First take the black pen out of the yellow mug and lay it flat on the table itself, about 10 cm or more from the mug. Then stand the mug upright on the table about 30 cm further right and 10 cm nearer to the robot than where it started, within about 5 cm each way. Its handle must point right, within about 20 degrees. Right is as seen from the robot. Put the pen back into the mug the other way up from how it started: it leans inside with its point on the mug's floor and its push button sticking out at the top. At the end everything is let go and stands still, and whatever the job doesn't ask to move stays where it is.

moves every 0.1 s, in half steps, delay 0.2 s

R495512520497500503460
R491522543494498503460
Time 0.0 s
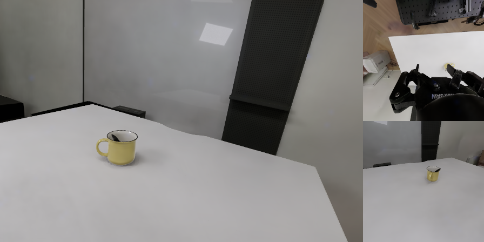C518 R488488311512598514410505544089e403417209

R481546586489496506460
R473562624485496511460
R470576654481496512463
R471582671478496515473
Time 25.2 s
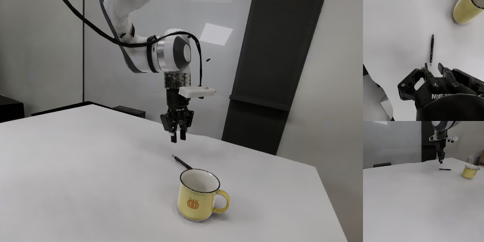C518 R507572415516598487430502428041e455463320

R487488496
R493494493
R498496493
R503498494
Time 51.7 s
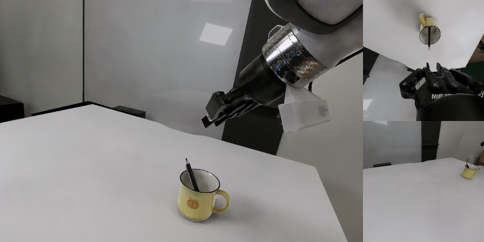C518 R520534357457575551423499436031e467420264

hold
hold
hold
hold
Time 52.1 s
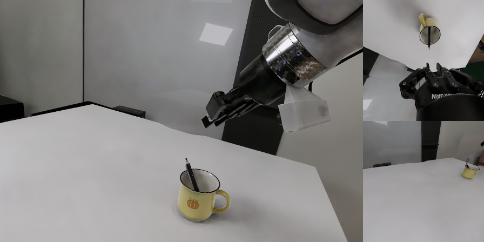C518 R520534357457575551423499436031e467420264

hold
hold
hold
hold
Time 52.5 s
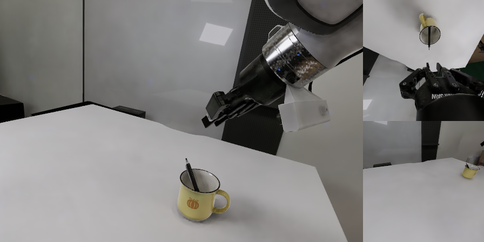C518 R520534357457575551423499436031e467420264

done
